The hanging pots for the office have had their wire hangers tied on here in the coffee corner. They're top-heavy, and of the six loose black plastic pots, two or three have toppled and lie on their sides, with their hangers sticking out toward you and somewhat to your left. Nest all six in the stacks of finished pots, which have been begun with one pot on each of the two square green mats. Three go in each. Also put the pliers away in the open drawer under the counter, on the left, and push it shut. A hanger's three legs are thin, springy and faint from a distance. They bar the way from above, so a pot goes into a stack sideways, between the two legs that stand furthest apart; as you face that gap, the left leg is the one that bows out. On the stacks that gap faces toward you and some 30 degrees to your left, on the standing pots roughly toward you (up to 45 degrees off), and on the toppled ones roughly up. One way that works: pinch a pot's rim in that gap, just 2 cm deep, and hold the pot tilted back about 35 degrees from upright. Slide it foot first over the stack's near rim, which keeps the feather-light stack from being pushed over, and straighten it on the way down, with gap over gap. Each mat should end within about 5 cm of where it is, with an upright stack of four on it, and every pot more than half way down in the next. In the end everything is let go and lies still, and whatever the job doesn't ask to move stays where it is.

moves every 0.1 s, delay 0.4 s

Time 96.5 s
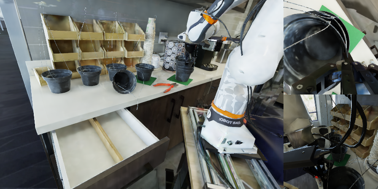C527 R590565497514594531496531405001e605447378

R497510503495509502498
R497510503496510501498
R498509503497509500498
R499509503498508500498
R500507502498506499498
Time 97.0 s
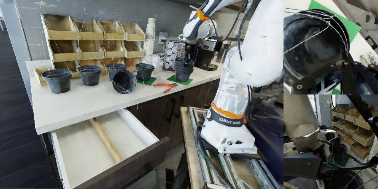C527 R588569498508597522484523404001e599447382

R502507502499505499498
R503505501499504499498
R504505501499503499498
R504505500
R504505500
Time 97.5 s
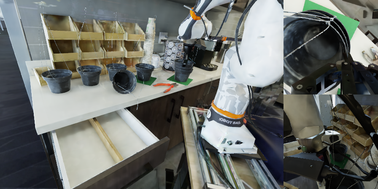C527 R586570499508598520477522405002e593447384

R505505500
R505505500
R505505500
R505505500
R503502499500501499538
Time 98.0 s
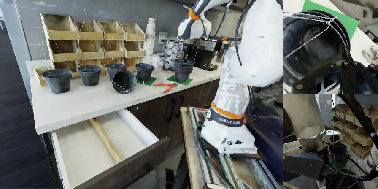C527 R586570499508598520476522405002e592447385

R501500499500500500538
R501500499500500500536
R501500499500500500526
R501500499500500500517
R501500499500500500508
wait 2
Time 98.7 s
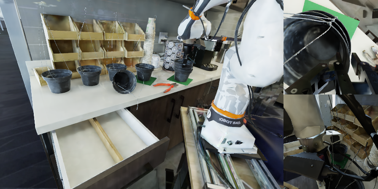C527 R586570499508598520476522405032e592447385

hold
hold
R498492497
R498484495
R494469484503500501500
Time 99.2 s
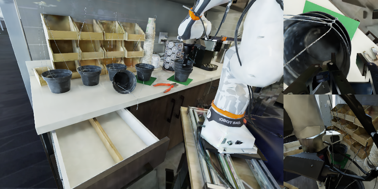C527 R587570499509598520476522405040e593447384

R489456474506500502500
R482454455511496501500
R478458437515491501500
R469468435514478496500
R462477439511468491500
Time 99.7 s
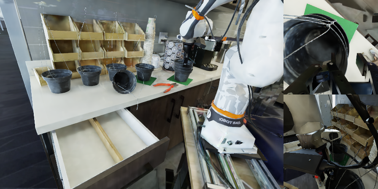C527 R586565496514597522477524406040e602448379

R457485449508461486500
R456490458506458481500
R457493464505456477500
R457495468504456475500
R455496469504456473500
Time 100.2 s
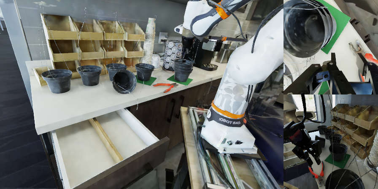C527 R574554479513591540505540409040e623451362

R455497470504457472500
R455498471504457470500
R455499471504457469500
R455500471504458468500
R455502472504459467500
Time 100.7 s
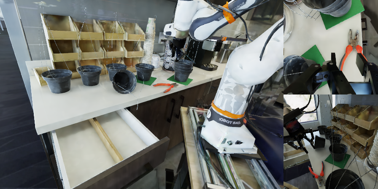C527 R556551468513583554562536430040e628453358

R455504473504460466500
R455506474505460465500
R454508475505461463500
R454509475506462462500
R453509476506463461500
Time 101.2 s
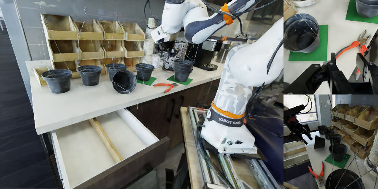C527 R538549458510574566596510475040e626452362

R451509478507464461500
R449510480507464460500
R449511480508465459500
R449513481508466458500
R449515480509466458500
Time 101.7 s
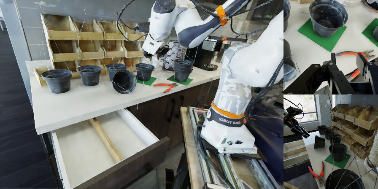C527 R519549447503564577590465525040e615448366

R449517481510467458500
R450519481510468457500
R451521482511469457500
R451523483512469456500
R453526485513470456500
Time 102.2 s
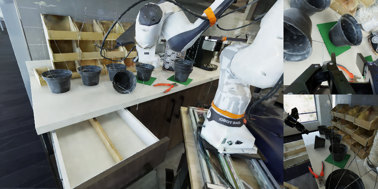C527 R503550439496556583553431549040e602446369

R455529487514470456500
R461532491513474459500
R467534494512477462500
R477536498511482468500
R485537502509485472500
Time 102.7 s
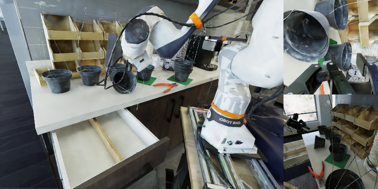C527 R487554433487546588494411545040e585445368

R492530502506491480500
R496523501503495486500
R498517500501498490500
R499513500501499492500
R500512500500499493500
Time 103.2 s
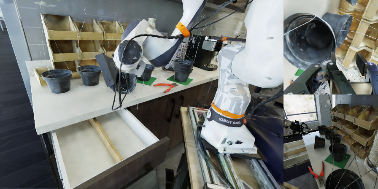C527 R478562432480540590455415528040e572447368

R501513499500499494500
R501513499500500495500
R501510499500500496500
R501506500
R501502501
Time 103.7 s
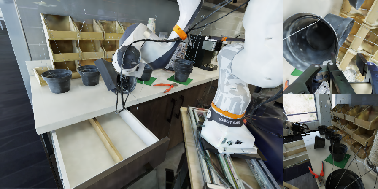C527 R477563433480539590450417525040e569449368

R502500501
R503498501
R503499500
R502499500
R502498499
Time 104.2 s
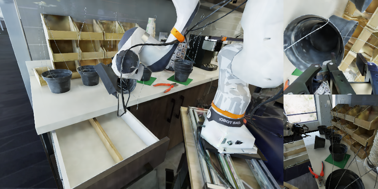C527 R477566432481540590447419525040e566449368

R501498499
R501498499
R501498500
R501498500
R501498500
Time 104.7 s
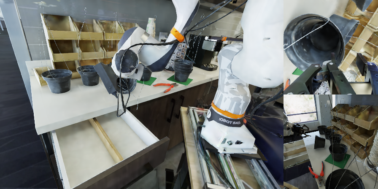C527 R477566433482540590447419526040e566449368

R501498500
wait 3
R502501500
R502501500
R499506511
R497511523
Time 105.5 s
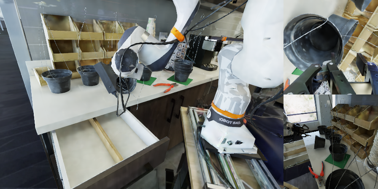C527 R477566433482540590448419525040e566449368

R494515532499500499500
R489520536
R485520531
R482519525499497500500
R482517516499497501500
R483514510499497501500
R485512506500497501500
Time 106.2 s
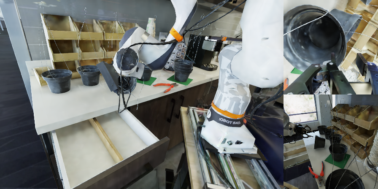C527 R479567441485540590447419527040e565450370

R486510504500497502500
R488509504500497502460
R488509504499497502460
R488508504499497502463
R490508503499498502473
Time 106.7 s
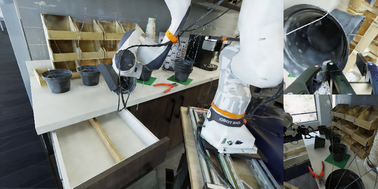C527 R478570445485541590446420527040e561451371

R493506502500499501483
R496504501500499501492
R498502499
R501502498
R502502498
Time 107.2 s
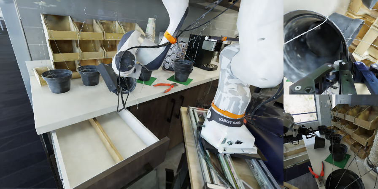C527 R475571446482541590447419526002e560452371

R502502498
R502502498
R502502498
R502502498
R502502498
R502502498
R502502498
R502502498
R502502498
R502502498
R502502498
R502502498
R508493491498502502498
R513483485497504505498
R527473476493511513498
R540462468489516519498
R548457468488521524498
R554456472488523526498
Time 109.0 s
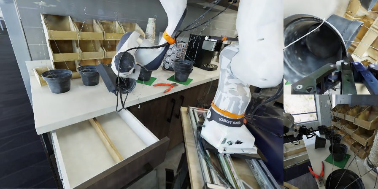C527 R475571446481541589449418527002e561452371

R557460480489525527498
R559465486490526527498
R558470491491528527498
R557473495492529527498
R556476500493530527498
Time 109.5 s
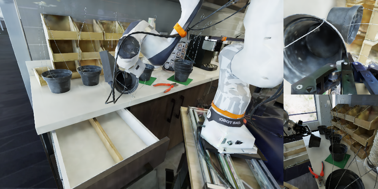C527 R485563437488550586482414548002e576447370

R556478503493530527498
R555480506494531527498
R555481508495531527498
R553482509496531526498
R551483508497530525498
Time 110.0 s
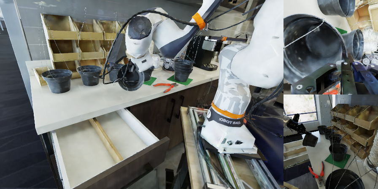C527 R500557435497557582530422555002e594445369

R540486505498522517498
R529489501499514510498
R521492498499508504498
R517494498499505501498
R516495498499504499498
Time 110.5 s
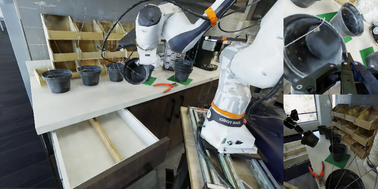C527 R513553439505561579570442541002e606446368

R515495499500504498498
R513494499500503498498
R508495499
R504496498
R501497498
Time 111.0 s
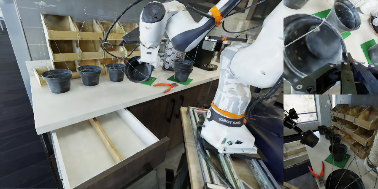C527 R516552439506562578575445537002e611447368

hold
hold
hold
R499501501
R499501501
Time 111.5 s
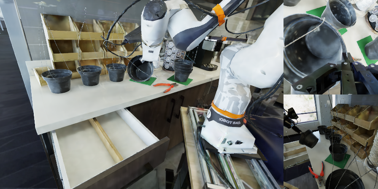C527 R519550439508562578575445536002e613447367

R499501501
R499501501
R499501501
R499501501
R499501501
R499501501
R499501501
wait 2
R498500501
R498499501
R507497505500507508498
R516495509500515515498
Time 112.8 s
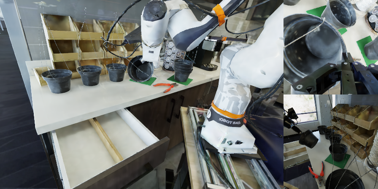C527 R519551438509562578574444536002e613447367

R528493514500525524498
R536491516501531530498
R542490518502535534498
R546491517503537536498
R548493516505537536498
R548494516506537537498
R547496516508537537498
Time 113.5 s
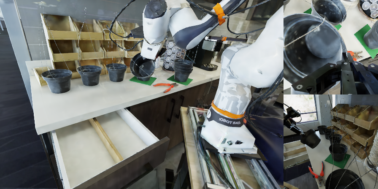C527 R526549445515563576593464511002e616448365

R546496517509537536498
R544496518511537536498
R543496520513536536498
R542497521515535535498
R541499521516535535498
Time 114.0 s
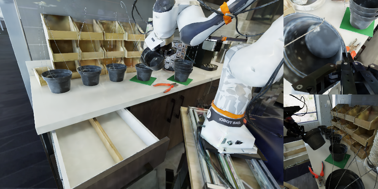C527 R543546453524565572592507462002e624451360

R540501521518534535498
R538503522518533536498
R534506523518529533498e511507492
R531508523516526530498
R525510522513520525498
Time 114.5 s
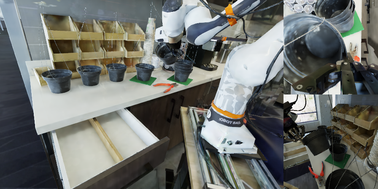C527 R559544462533564570553548431002e628453355

R519512523511515520498
R510510516507508513498
R503508510504504508498
R497505506503500504498
R495503505502499503498
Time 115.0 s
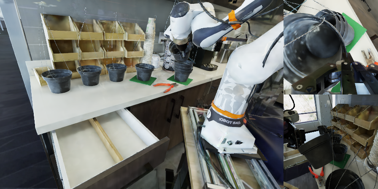C527 R572545470536562570508573432002e628454353

R495503505502498502498
R495503504502498502498
R496503504
R497502502
R498501501
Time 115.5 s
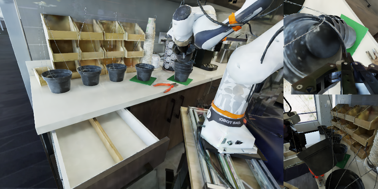C527 R574547472536562570501575434002e627453353

hold
hold
hold
hold
hold
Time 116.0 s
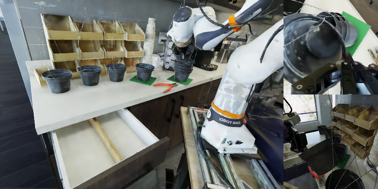C527 R573548473535561571501576435002e627453354

hold
R502501509
R506502520
R510506527
R512510530499499499498
R514516527498497497498
R515520523497495495498
R516523520496494494498
R517524520496494493498
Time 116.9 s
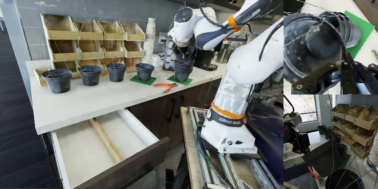C527 R575548479533561572501576435002e625452357

R519525522495495493498
R520526524495495493498
R514522520493499498498
R507518516491503503498
R500511511490507506498
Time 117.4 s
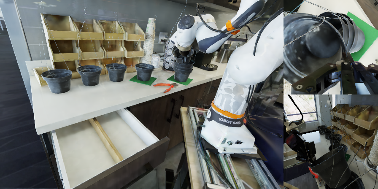C527 R581556486532562572510573433002e619449364

R498509507488509507498
R498509504487509507498
R497508503487509508498
R498508502487509508498
R498508501487509507498
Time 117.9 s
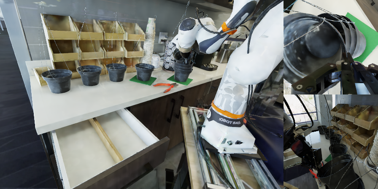C527 R584560493532568566505568427002e612447370

R498509500487509507498
R498510499486509507498
R498510498486508507498
R499509497486508508498
R500510497486507508498
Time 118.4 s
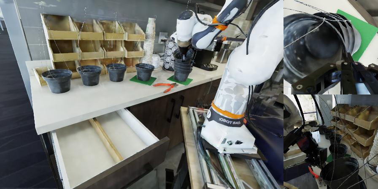C527 R582559496530579553489558419002e609447374

R501510496486507508498
R502513495486507509498
R502515494487506509498
R503515494488506508498
R502515494489505507498
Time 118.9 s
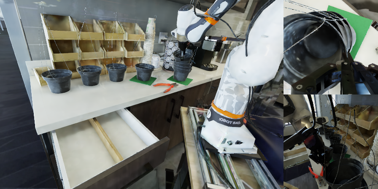C527 R581558498525587542476547415002e607447376

R500514494490504505498
R499512493491504504498
R498511493491503503498
R497510492491503503498
R498510492491503503498
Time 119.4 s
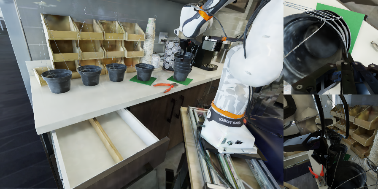C527 R581560500517593531466536413002e605447379

R498509493492504503498
R498509493492504503498
R498509494493505503498
R497509494493505503498
R497508494494505502498
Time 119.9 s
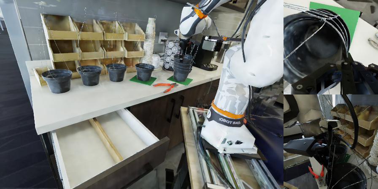C527 R581562500514595526460530413002e601447382

R498508493494504502498
R498507493495503502498
R498506492495502501498
R498505492495501501498
R498505491495500501498
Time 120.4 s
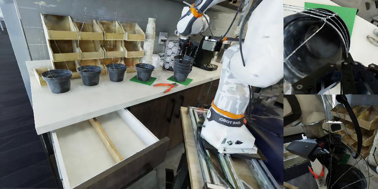C527 R580563501513597523454526415002e597447383

R498505491495500501498
R499505492496500501498
R500504493497500501498
R501503495
R501503495
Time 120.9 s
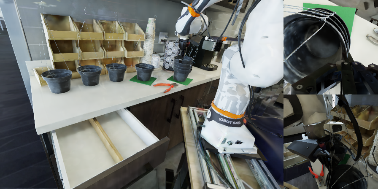C527 R580564501512597521453524415002e594447384

R501503496
R501503496
R500502497
R500502498
R500502498
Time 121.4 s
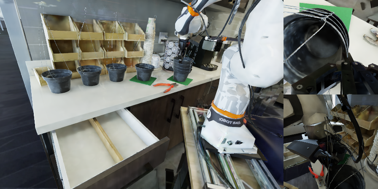C527 R579564500512598519453522415002e594447384

R500502498
R500501500500500500538
R499499501501500500538
R498498502501500500535
R497495506503499500526
R496494508503499501516
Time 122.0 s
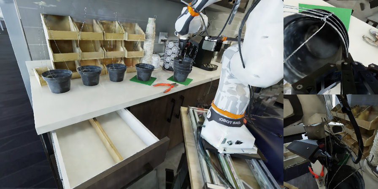C527 R580564499512598518453522415004e594447384

R496493509503499501508
R496493509503499501500
R496493509503499501500
R496493509503499501500
R496493509503499501500
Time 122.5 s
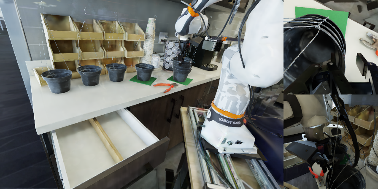C527 R580566498512598516452520414040e594447384

R496494507
R497497504
R498499502
hold
hold
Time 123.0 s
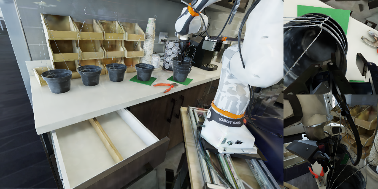C527 R580564499512598518453522415040e594447384

hold
hold
R498489496
R496477492501500499500
R489463478505500497500
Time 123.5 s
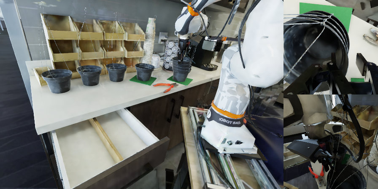C527 R579564500511597519453522415040e596447383

R484452463509501496500
R469457447510495494500
R457468435509488492500
R439483444503475488500
R427495458498466483500
R420503476494458482500
